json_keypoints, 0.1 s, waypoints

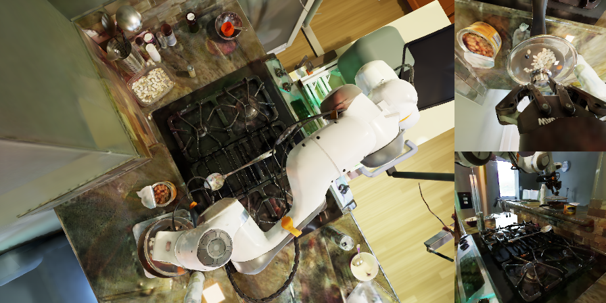R 852 122 307, 52 7 -85, -15 99 -1, 43. Camera 585 -29 1058, -3 -6 -100, -89 45 0
{"arm": {"points": [789.6, 113.7, 409.6, 856.4, 91.3, 307.4, 847.0, 153.6, 307.1]}}

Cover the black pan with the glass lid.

{"arm": {"points": [820.3, 117.6, 397.4, 884.5, 115.3, 295.4, 881.1, 137.9, 295.3]}}
